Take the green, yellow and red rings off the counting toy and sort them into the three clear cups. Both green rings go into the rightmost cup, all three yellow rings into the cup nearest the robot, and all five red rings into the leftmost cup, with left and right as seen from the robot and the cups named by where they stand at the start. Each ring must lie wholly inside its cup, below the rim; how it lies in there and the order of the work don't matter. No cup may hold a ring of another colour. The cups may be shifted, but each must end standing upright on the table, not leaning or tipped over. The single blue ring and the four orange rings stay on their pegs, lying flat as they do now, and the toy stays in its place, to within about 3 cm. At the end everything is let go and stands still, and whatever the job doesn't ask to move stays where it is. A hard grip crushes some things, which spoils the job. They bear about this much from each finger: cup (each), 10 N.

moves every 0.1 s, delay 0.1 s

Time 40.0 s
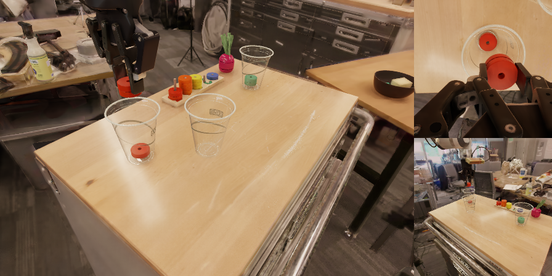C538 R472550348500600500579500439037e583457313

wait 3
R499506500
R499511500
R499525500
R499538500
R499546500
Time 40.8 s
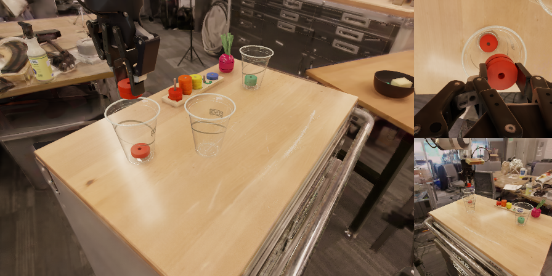C538 R472550348500600501579500439037e583457313

R499549501
R499542502
R499535503
R499525504
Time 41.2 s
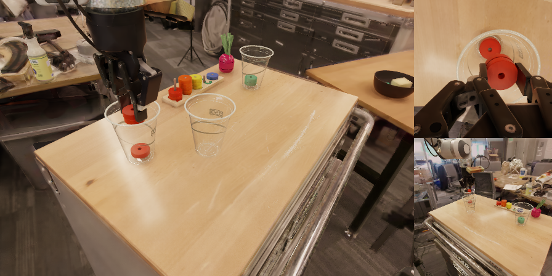C538 R472564347500600500579500439037e581460314

R500517504
R500511504
R500508504
R500506504
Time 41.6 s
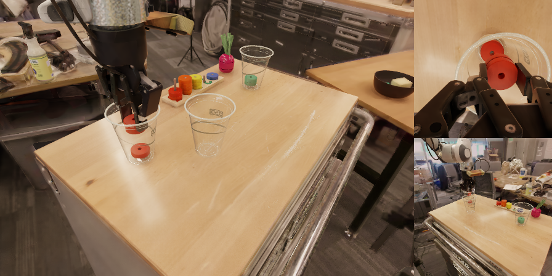C538 R472568347500600500579500439037e580462315

R501506504
R501506504500500500514
R501506504500500500505
R500506503500500500505
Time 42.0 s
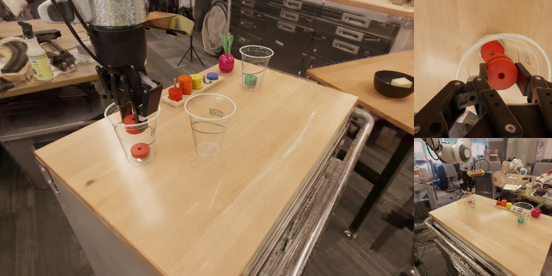C538 R472568347500600500579500439040e580462315

R500505502
R500503500
hold
hold
